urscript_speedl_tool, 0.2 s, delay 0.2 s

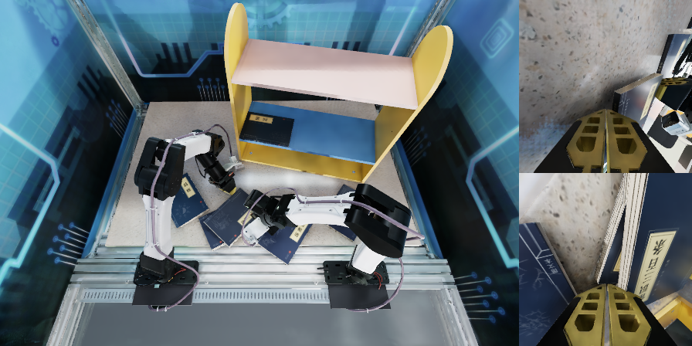R 3 837 293, -26 93 25, -69 -36 63, 0. L -111 831 397, 47 77 -44, 59 -64 -49, 0. Camera 849, 0 86 50, 100 1 0

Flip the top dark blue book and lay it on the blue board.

speedl(in_tool([0.001, -0.001, -0.001, -0.01, -0.01, 0.02]), a=5) # right
rq_move(255) # right
speedl(in_tool([-0.003, 0.025, -0.017, -0.07, 0.08, -0.07]), a=5) # left
rq_move(255) # left
